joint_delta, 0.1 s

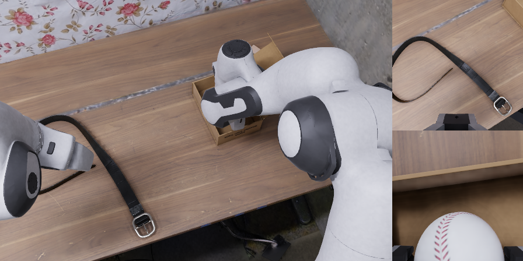R joints -21 38 16 -113 -20 149 -32, 599 -303 52, 0 0 -100, 100 -8 0, 76. L joints -26 -16 16 -144 0 139 65, 464 159 321, 18 -11 -98, -50 -86 0, 0. Camera 85 -28 1042, 43 -14 -89, -32 -95 0

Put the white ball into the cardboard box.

R479431528478529451481502
